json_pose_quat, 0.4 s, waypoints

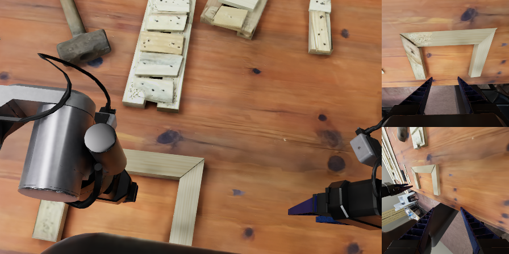R 247 -211 177, -2 59 -81, 0 -81 -59, 68. L 240 136 130, 0 0 -100, -3 -100 0, 68. Camera 141 -32 863, 32 4 -95, 13 -99 0
{"right": {"position": [0.247, -0.211, 0.177], "rotation": [0.311, -0.950, -0.004, 0.009], "gripper": 0.068}, "left": {"position": [0.240, 0.136, 0.130], "rotation": [0.001, -1.000, 0.013, 0.002], "gripper": 0.068}}

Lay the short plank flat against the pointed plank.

{"right": {"gripper": 0.069}, "left": {"position": [0.240, 0.144, 0.132], "rotation": [0.000, -1.000, 0.012, 0.002], "gripper": 0.069}}
